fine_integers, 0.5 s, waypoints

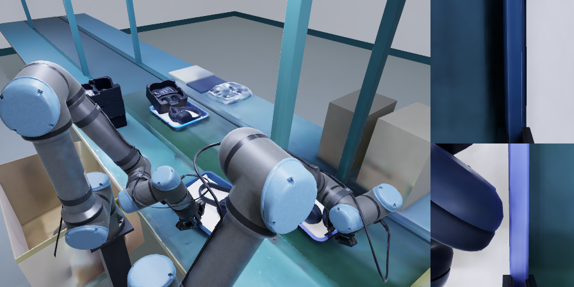R 602 -349 45, 5 37 -93, -13 -92 -38, 11. L 269 -17 42, 37 4 -93, 92 11 37, 11. Camera -140 -644 905, 51 65 -56, 79 -62 0
60237,-34924,4467,-27504,1928,-294,1109,26853,-1702,4220,18940,21367,4102,1111

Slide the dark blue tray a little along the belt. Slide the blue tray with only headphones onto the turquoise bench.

60374,-34213,4252,-27490,1915,-304,3519,26475,-1683,4244,19037,21256,4086,3458
